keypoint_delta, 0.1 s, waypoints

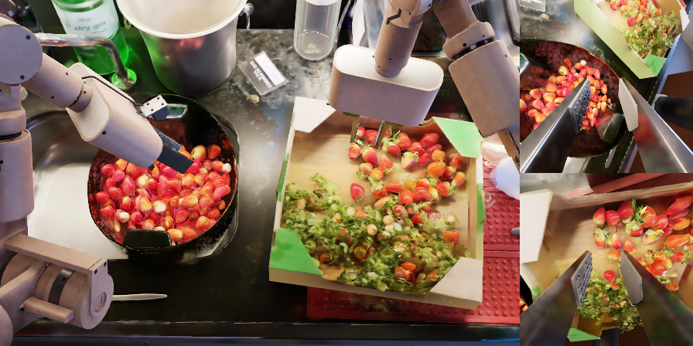R 178 809 486, 0 100 -1, 96 -1 -27, 34. L -125 742 411, 54 84 2, 50 -31 -81, 34. Camera 896, 0 89 46, 100 0 0

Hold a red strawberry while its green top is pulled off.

R492511502504500502495500503 L578517511510488494557459505
